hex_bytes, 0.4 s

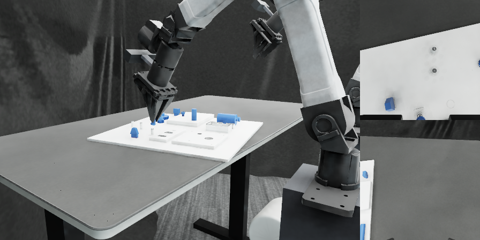R 290 -2 1075, -59 68 43, 58 -2 82, 73. L -68 160 762, -41 84 34, 65 0 76, 10. Camera 216, 0 21 98, 100 1 0

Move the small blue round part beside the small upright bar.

8048007FE8008008000227DF7EC84A7FD7C97F6FFF
